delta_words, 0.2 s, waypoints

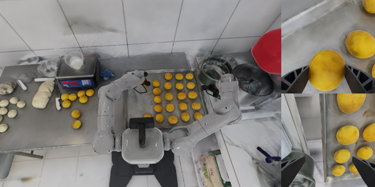R 521 1066 629, -15 93 33, -99 -15 -4, 89. L 18 1161 763, 26 88 39, 84 -1 -55, 64. Camera 1200, -2 87 49, 100 2 0

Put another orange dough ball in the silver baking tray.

R right 0 open 1 L right 1 down 13 near 1 tipleft 1 close 3
